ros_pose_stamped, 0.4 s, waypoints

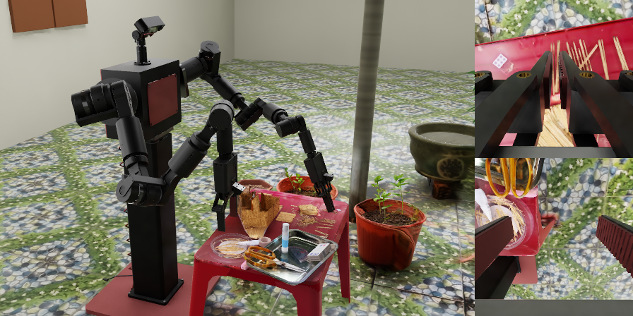R 451 -426 183, 2 2 -100, -2 -100 -2, 86. L 683 85 43, 39 -6 -92, -17 -98 -1, 7. Camera 939 -1676 886, -32 88 -34, 94 34 0
right_pose: {position: {x: 0.4512, y: -0.4263, z: 0.1829}, orientation: {x: -1.000, y: 0.010, z: -0.010, w: 0.011}}
right_gripper: {position: 0.0856}
left_pose: {position: {x: 0.6831, y: 0.0855, z: 0.0433}, orientation: {x: 0.975, y: -0.086, z: 0.203, w: 0.014}}
left_gripper: {position: 0.0066}

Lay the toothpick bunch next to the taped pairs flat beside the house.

right_pose: {position: {x: 0.4510, y: -0.4261, z: 0.1827}, orientation: {x: -1.000, y: 0.009, z: -0.009, w: 0.012}}
left_pose: {position: {x: 0.6845, y: 0.0863, z: 0.0552}, orientation: {x: 0.975, y: -0.084, z: 0.204, w: 0.017}}
left_gripper: {position: 0.0000}
